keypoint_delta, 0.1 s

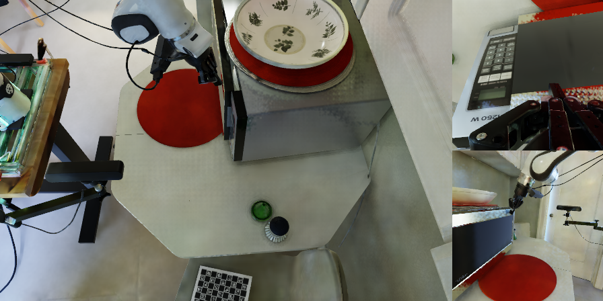R -15 734 624, 42 91 -2, 6 0 100, 0. Camera 1018, 1 88 47, 100 -1 0

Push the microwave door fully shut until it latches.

R506500501502498504502498495
